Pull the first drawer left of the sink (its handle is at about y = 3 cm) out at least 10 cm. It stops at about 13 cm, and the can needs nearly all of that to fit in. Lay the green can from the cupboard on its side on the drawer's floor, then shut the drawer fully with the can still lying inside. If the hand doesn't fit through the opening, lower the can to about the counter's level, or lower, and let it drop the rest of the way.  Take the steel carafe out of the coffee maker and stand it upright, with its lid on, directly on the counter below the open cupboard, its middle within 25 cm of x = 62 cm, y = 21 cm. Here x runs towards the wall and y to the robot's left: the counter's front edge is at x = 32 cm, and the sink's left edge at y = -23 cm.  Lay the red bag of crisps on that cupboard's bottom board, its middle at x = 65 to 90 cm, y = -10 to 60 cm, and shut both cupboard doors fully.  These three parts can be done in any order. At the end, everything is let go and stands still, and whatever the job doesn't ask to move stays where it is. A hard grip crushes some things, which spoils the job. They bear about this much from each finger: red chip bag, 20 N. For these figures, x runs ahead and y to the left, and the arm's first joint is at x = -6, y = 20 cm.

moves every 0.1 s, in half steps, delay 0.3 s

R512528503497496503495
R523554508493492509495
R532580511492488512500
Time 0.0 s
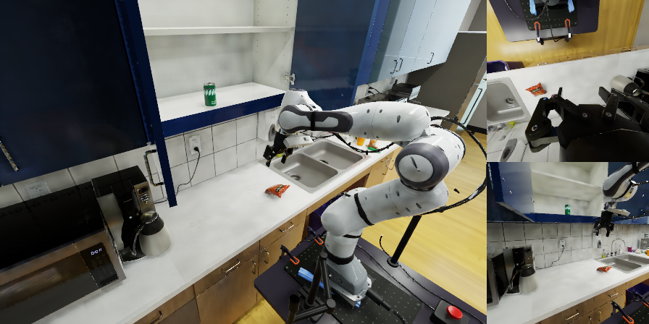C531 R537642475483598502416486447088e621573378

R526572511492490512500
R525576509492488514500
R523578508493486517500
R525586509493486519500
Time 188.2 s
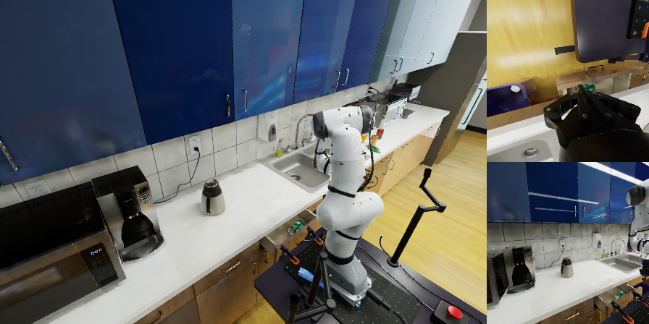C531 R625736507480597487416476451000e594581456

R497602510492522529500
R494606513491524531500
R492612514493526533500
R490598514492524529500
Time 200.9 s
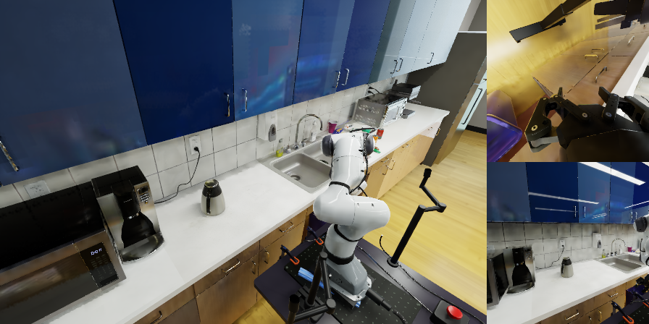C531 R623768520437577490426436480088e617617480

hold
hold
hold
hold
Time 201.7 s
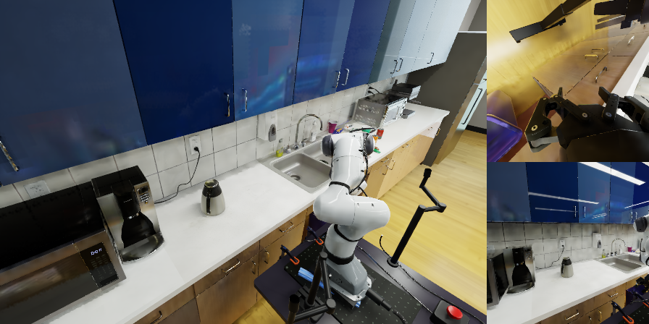C531 R623768520437577490426436480088e617617481

hold
hold
hold
hold
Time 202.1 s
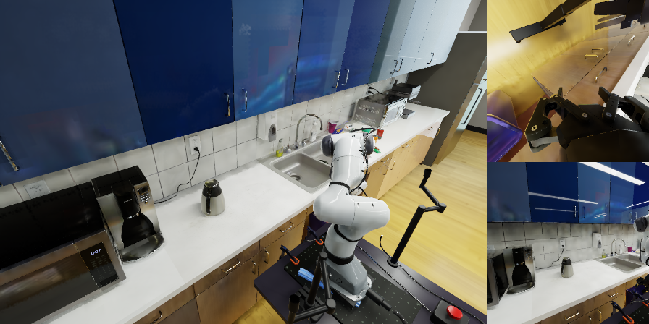C531 R623768520437577490426436480088e617617481

done
